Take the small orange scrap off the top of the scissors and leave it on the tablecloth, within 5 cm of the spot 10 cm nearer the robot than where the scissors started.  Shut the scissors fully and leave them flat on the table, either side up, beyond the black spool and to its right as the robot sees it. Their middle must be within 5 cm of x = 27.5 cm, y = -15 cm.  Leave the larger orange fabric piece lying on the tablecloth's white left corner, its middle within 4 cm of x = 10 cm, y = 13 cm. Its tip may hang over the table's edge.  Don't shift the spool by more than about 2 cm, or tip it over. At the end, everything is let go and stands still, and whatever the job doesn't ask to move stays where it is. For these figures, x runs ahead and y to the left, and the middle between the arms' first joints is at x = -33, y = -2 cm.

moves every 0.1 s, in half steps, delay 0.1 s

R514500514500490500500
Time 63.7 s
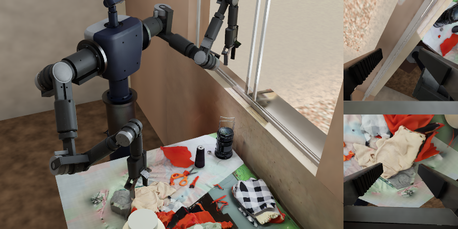C534 R468791539501600500444500417074e409758550 L577732719502600500447501415074e539714698

R527498528500478500500
R551496551500460500500 L498504499
R568496571501446498500
R579496582501438498500
R583496588500432500500e559468513
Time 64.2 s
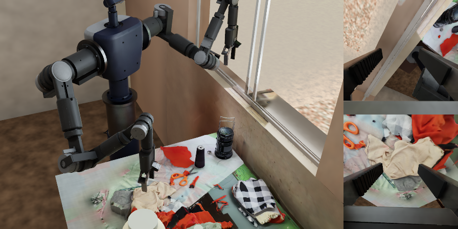C534 R479792552500600500475500403074e417756553 L577732719502600500447501415074e539714698

R584494590500434500500e564464517
R581494587501436498500
R583494588501438498491
R582494590500438500491
R580500589500434500488
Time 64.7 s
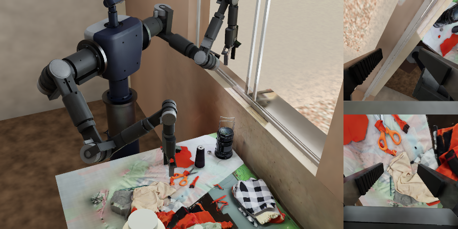C534 R500792575500600500536500407068e434749560 L577732719502600500447501415074e539714698

R578506584501432498495
R567528575502462501500
R558546565502494501500
R539546548
R524542536
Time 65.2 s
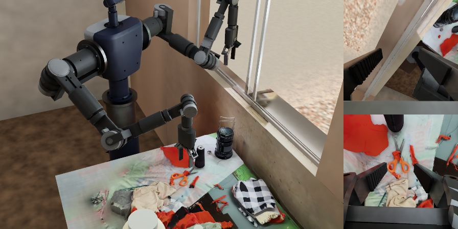C534 R519799594501600500566499425060e446743571 L577732719502600500447501415074e539714698

R512534518
R503526508
R499512502
hold
hold
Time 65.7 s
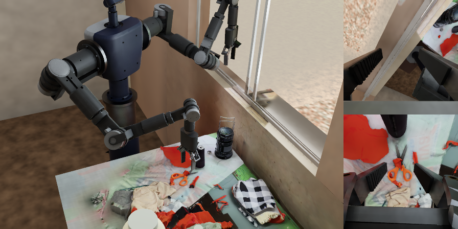C534 R521806597501600500566499425060e447745575 L577732719502600500447501415074e539714698

hold
R503520503
R501540507500504500500
R497548507
R498548506502504501500
R498538504
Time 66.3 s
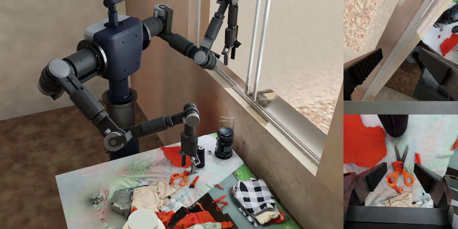C534 R521814598501600500564499423060e446748577 L577732719502600500447501415074e539714698

R497528501
R499514502500500500495
R500504500500500500495
R500500500500498500492
R500500500500500500492
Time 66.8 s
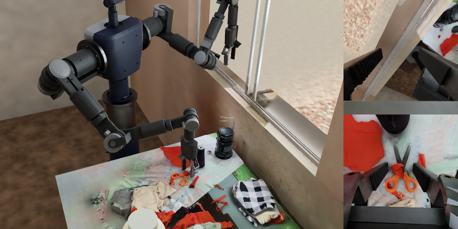C534 R521819598501600500563500423054e445750578 L577732719502600500447501415074e539714698

R500500500500500500492
R500498500500500500492
R500498500500500500492
R500500500500500500492
R500500500500500500492
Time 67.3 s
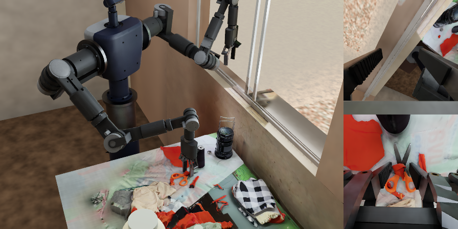C534 R521819598501600500564499423039e445750578 L577732719502600500447501415074e539714698

R500500500500500500492
R501500498500500500492
R500500500500500500492
R500500500500500500492
R500500500500500500492
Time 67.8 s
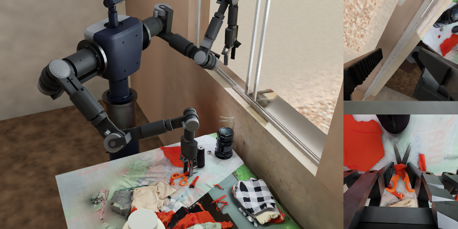C534 R521819598501600500564499423030e445750578 L577732719502600500447501415074e539714698

R500500500500500500492
R500500500500500500495
R500500500500500500506
R500482500
R500462500
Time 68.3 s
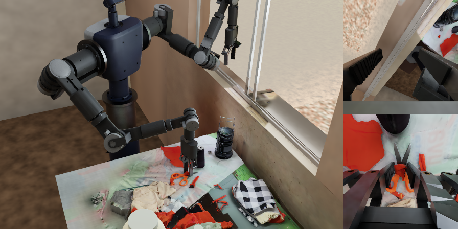C534 R521818598500600500564500423028e445750578 L577732719502600500447501415074e539714698

R503460499
R503464499
R503480499
R503494499
hold
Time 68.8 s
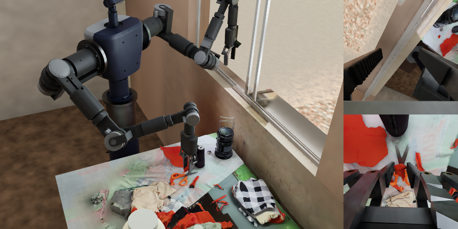C534 R521811598500600500564500423028e446748577 L577732719502600500447501415074e539714698

hold
R483498510
R466498519
R439500533
R417498546
R417506546
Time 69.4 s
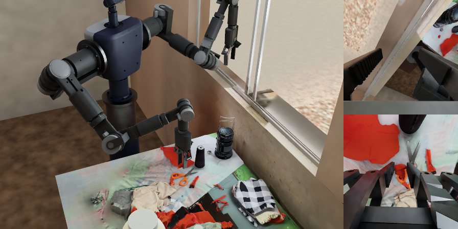C534 R512809604501600500563499422028e442752576 L577732719502600500447501415074e539714698

R424514544
R454530529
R481548510
R493540501
R496528500
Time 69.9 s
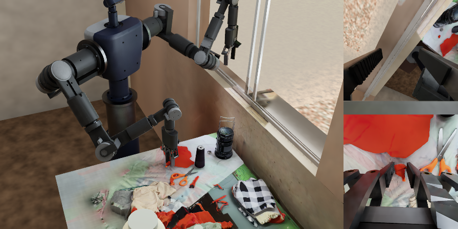C534 R499815612502600500564499423028e433761577 L577732719502600500447501415074e539714698

R497514501500500500516
R497504501500500500516
R500500500500500500512
hold
hold
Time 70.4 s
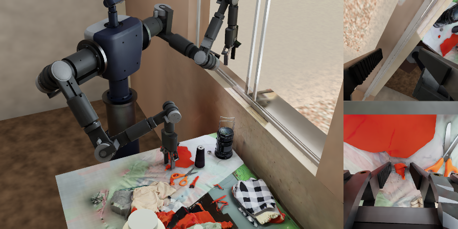C534 R499818612501600500564500423042e432762577 L577732719502600500447501415074e539714698

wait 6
R500482500
R500466500
R515452480500496500500
R527442459500490500500
R546462430500486500500
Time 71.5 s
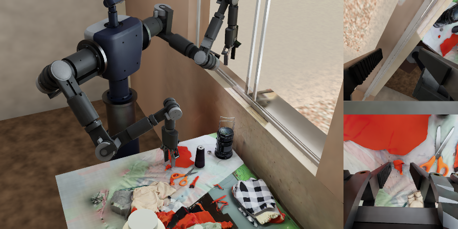C534 R500811609500600500566500425042e434758575 L577732719502600500447501415074e539714698

R558488409500482500500
R554496410498484499506
R547498416498486499506
R534502438500488500505
R524506456500492500500
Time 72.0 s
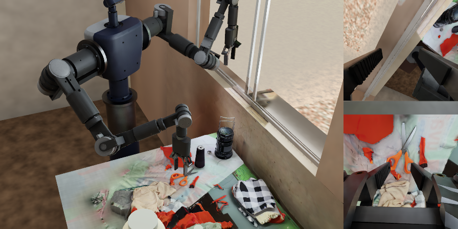C534 R513809589500600500578500437047e439748567 L577732719502600500447501415074e539714698

R514514476
R504520491
R501512498
hold
hold
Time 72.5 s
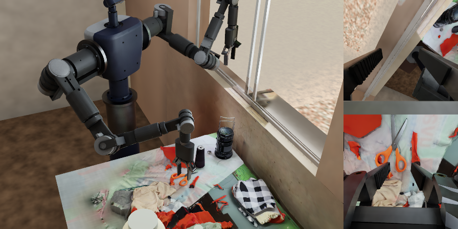C534 R516811584501600501579500439048e440747565 L577732719502600500447501415074e539714698

hold
R497514497
R497526492500502500500
R498530495
R498528499
R497524501
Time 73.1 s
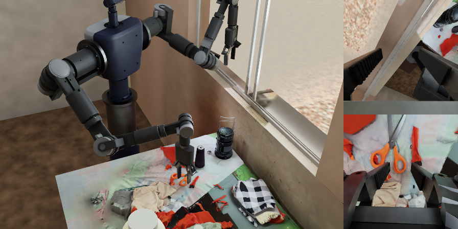C534 R516816583501600500579499438048e439748566 L577732719502600500447501415074e539714698

R497520501
R499510502499500502495
R500504500499500502495
R500500500500500500489
R500500500500500500489
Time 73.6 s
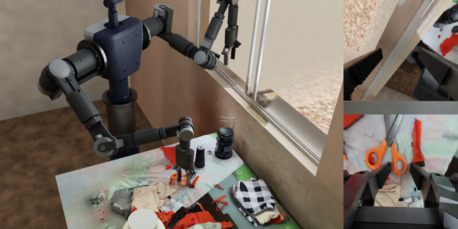C534 R516819583501600500579499438042e438749566 L577732719502600500447501415074e539714698

R500500500500500500489
R497500501500500500489
R497502501500500500489
R500502500500500500489
R500500500502500501495
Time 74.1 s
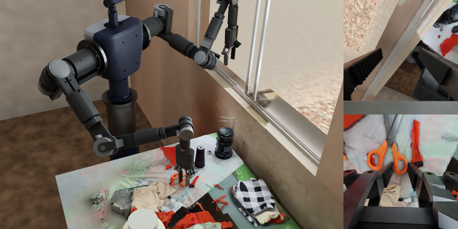C534 R516819583501600500579499438032e438749566 L577732719502600500447501415074e539714698

R497500501502500501495
R498488499500500500495
R500476500500500500505
R502464501
R503456499
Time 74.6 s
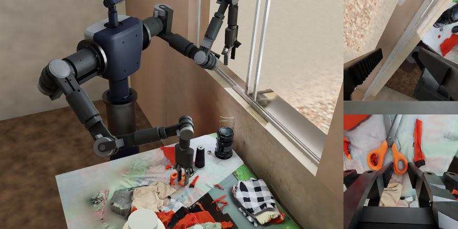C534 R515817583499600501579501438032e439748566 L577732719502600500447501415074e539714698

R503464497
R503474499
R503486499
R503496499
hold
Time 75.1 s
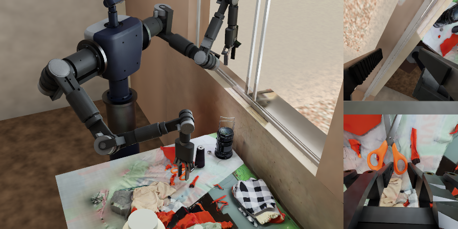C534 R515810583500600501579501438032e440745565 L577732719502600500447501415074e539714698

hold
R515498489498490499500
R532498479500482500500
R558496463500464500500
R578496452500448500500
R588492443500450500500
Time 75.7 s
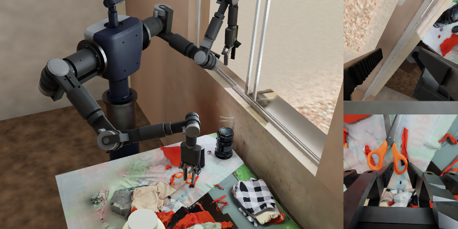C534 R524810577500600501591501458032e446738566 L577732719502600500447501415074e539714698

R593490441500454500500
R573504454500466500500
R558512474500474500500
R530526491500486500500
R508528518504496502505
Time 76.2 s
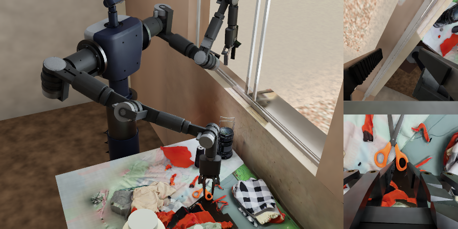C534 R542814562501600499600499493027e463713578 L577732719502600500447501415074e539714698

R505530515506500502505
R501528509
R500500500500500500505
R500500500500500500505
R502504496
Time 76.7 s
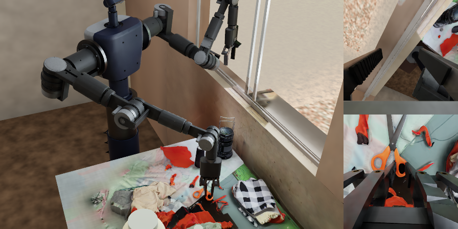C534 R543818563501600499600499495019e465713582 L577732719502600500447501415074e539714698

R501502498500500500505
hold
R500500500500500500505
R499500502500500500505
hold
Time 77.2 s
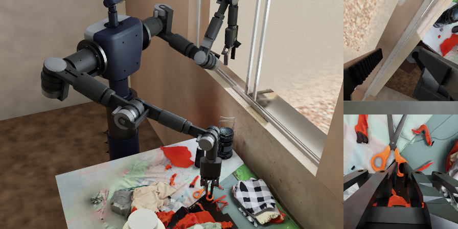C534 R543818563501600499600499495012e465713582 L577732719502600500447501415074e539714698

R501500498500500500505
R501500498500500500505
hold
R500502500500500500505
R500502500500500500505
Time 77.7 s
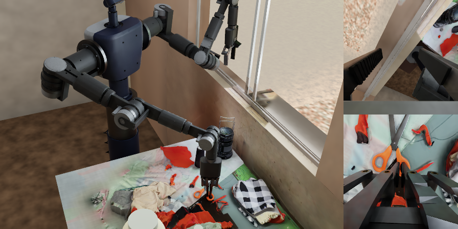C534 R543818563501600499600499495004e465714582 L577732719502600500447501415074e539714698

hold
R500500500500500500505
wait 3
R500480500
R500462500
R498464504498504499514
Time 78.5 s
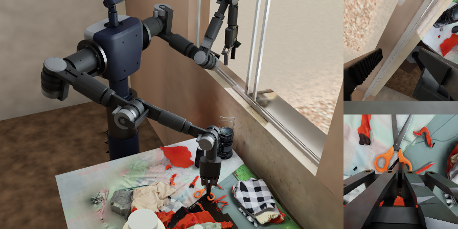C534 R542816564500600500600500495000e465715582 L577732719502600500447501415074e539714698

R496472509499508497510e476568486
R491494518498510499524
R493500527500514500517
R493502532502514501528
R493502532502516501520
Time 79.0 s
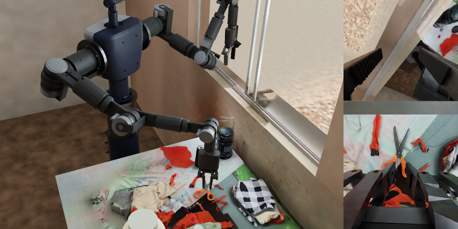C534 R541811569500600500599500484027e461725580 L577732719502600500447501415074e539714698

R495510524500512500517
R497518514500504500508
R498512506
hold
hold
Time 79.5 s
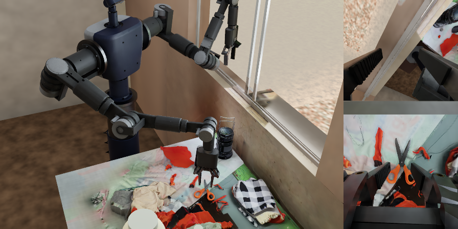C534 R540813574500600501597500478046e460729582 L577732719502600500447501415074e539714698

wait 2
R503512499
R504526502
R501528503
R499526502
R500514500500500500493
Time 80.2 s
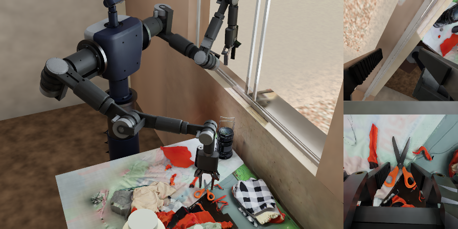C534 R541818574500600500597500477046e460729583 L577732719502600500447501415074e539714698

R499502502500500500493
R498500499500500500487
R500500500500500500487
R500500500500500500487
R501500498500500500487
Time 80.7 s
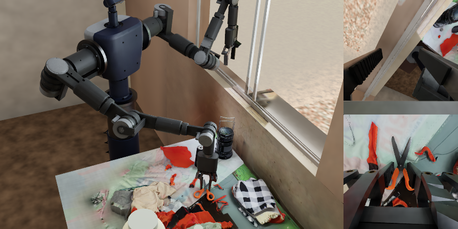C534 R540819574500600501597500477028e460729583 L577732719502600500447501415074e539714698

R501500498500500500487
R500500500500500500488
R500500500500500500490
R500500500500500500494
R500500500500500500494
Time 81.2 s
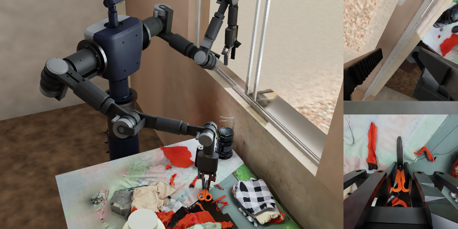C534 R541819574500600500597500478016e460729583 L577732719502600500447501415074e539714698

R500500500500500500517
R500500500500500500517
R500500500500500500513
hold
hold
